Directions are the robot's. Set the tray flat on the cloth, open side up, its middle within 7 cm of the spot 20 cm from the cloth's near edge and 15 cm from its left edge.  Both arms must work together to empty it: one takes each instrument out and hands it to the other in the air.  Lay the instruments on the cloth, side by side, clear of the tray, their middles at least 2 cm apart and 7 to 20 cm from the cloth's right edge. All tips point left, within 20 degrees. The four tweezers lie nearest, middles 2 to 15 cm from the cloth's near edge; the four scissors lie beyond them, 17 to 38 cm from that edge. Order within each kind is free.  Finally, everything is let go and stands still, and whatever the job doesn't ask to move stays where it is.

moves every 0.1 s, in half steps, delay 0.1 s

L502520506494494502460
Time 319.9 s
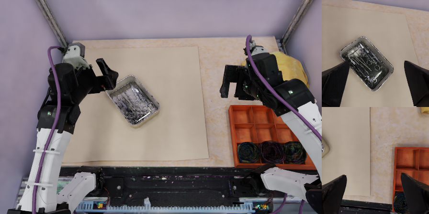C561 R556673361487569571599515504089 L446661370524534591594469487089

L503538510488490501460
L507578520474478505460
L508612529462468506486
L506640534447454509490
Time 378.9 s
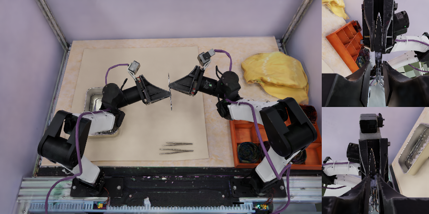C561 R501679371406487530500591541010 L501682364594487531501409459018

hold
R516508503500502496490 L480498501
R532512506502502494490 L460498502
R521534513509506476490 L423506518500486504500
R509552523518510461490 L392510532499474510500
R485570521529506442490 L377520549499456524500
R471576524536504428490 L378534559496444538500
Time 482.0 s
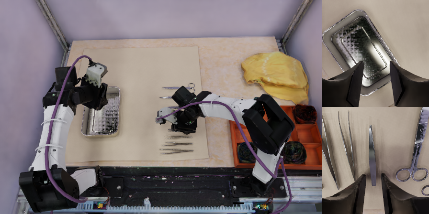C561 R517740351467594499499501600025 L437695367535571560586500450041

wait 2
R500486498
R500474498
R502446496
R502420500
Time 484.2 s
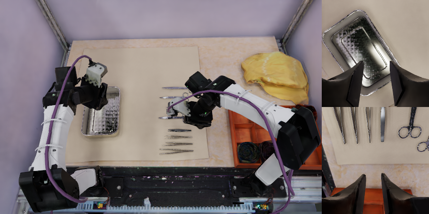C561 R528713347469595498499502600025 L437695367535571561586500450041

R500494500
hold
R500504500
R498504500
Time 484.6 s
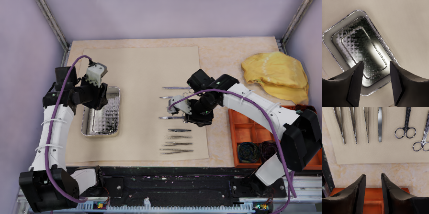C561 R528711347466594499499501600025 L437695367535571561586500450041

R498504500
R498504502
R498506500
R498506500
R500506500
R500506500
R500506500
R500504500
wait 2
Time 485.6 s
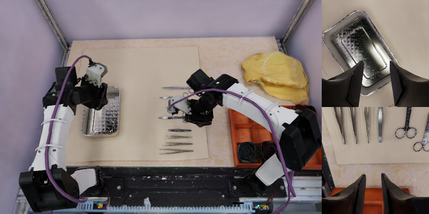C561 R528712347467594498499501600025 L437695367535571561586500450041

hold
hold
hold
hold
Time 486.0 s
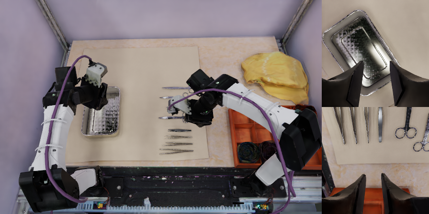C561 R528712347467594498499501600025 L437695367535571561586500450041

hold
hold
hold
hold
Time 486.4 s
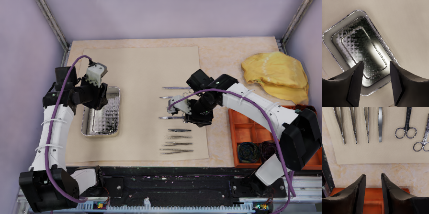C561 R528712347467594498499501600025 L437695367535571561586500450041

hold
hold
hold
hold
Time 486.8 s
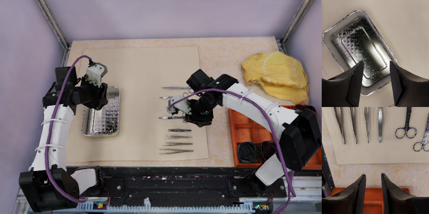C561 R528712347467594498499501600025 L437695367535571561586500450041

done
